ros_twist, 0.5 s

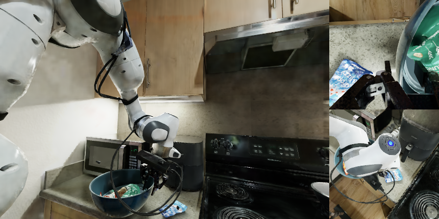R 507 -20 116, -1 28 -96, 0 96 28, 41. Camera -36 -300 428, 93 37 7, 37 -93 3

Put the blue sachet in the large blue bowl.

twist: {linear: {x: 0.041, y: -0.064, z: 0.097}, angular: {x: -0.15, y: 0.05, z: -0.37}}
gripper: {position: 0.063}
